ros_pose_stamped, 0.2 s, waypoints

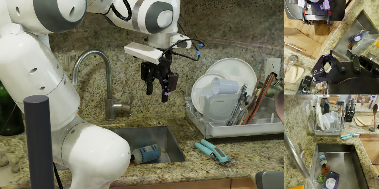R 385 139 279, 2 12 -99, 1 99 12, 66. Camera -411 -638 628, 65 70 -29, 73 -69 0
pose: {position: {x: 0.3852, y: 0.1391, z: 0.2785}, orientation: {x: 0.006, y: 0.998, z: 0.060, w: 0.011}}
gripper: {position: 0.0664}

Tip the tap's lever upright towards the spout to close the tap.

pose: {position: {x: 0.4157, y: 0.1799, z: 0.2650}, orientation: {x: -0.040, y: 0.995, z: 0.075, w: 0.050}}
gripper: {position: 0.0257}
